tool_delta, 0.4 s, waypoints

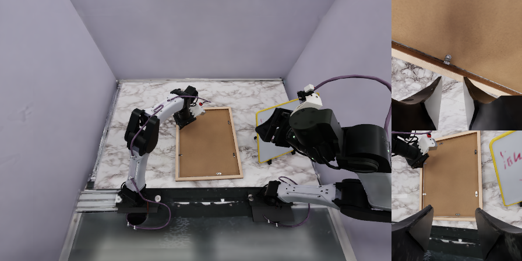R 229 466 269, -21 55 81, 94 33 3, 60. L -83 802 488, 4 99 13, 50 9 -86, 30. Camera 853, 0 87 49, 100 0 0

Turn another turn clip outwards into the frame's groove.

R500499501500500499501 L505490494512516452507
